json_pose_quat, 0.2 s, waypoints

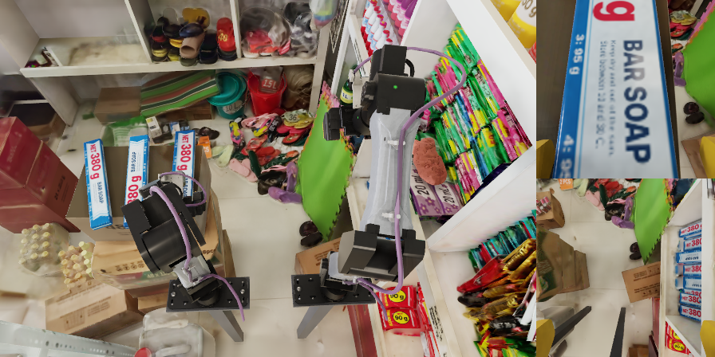R 278 -200 307, 48 2 -88, 3 -100 0, 93. L 286 255 7, 74 0 -67, 3 -100 4, 89. Camera -195 9 870, 53 -1 -85, -4 -100 -1
{"right": {"position": [0.278, -0.200, 0.307], "rotation": [0.006, -0.969, -0.014, -0.247], "gripper": 0.093}, "left": {"position": [0.286, 0.255, 0.007], "rotation": [0.012, 0.915, 0.022, 0.403], "gripper": 0.089}}

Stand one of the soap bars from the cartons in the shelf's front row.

{"left": {"position": [0.295, 0.261, 0.012], "rotation": [-0.005, 0.904, 0.019, 0.428], "gripper": 0.088}}
